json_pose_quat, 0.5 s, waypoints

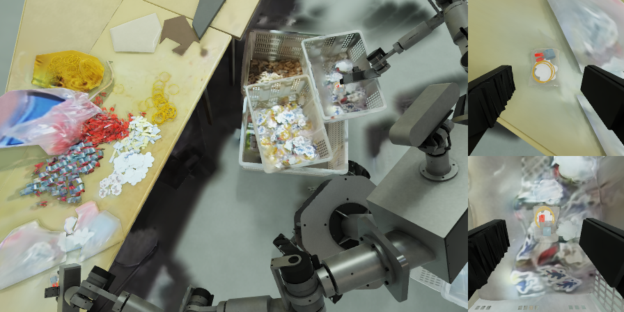R 311 -535 -252, 28 -20 -94, -56 -83 1, 71. L 513 953 83, 43 49 -76, 75 -66 1, 71. Camera 264 393 1024, 15 -16 -98, -72 -70 0
{"right": {"position": [0.311, -0.535, -0.252], "rotation": [0.054, 0.941, -0.291, 0.163], "gripper": 0.071}, "left": {"position": [0.513, 0.953, 0.083], "rotation": [0.140, -0.853, -0.390, -0.316], "gripper": 0.071}}

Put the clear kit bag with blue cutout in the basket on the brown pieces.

{"done": true}
